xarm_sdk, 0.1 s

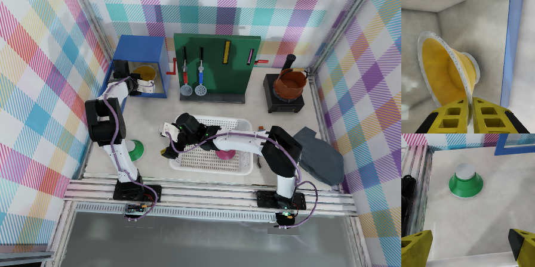R 188 191 133, 8 80 -59, 99 -10 0, 83. L 512 364 113, 69 -8 -72, -72 7 -69, 4. Camera -182 30 944, 46 2 -89, 5 -100 0
right.set_servo_cartesian([188.0, 191.4, 133.5, 179.8, -53.9, 84.3])
right.set_gripper_position(756)
left.set_servo_cartesian([512.2, 363.7, 113.2, -136.3, -0.2, -96.1])
left.set_gripper_position(40)

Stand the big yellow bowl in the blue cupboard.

right.set_gripper_position(760)
left.set_servo_cartesian([516.2, 365.8, 117.0, -134.8, 0.1, -95.6])
left.set_gripper_position(0)
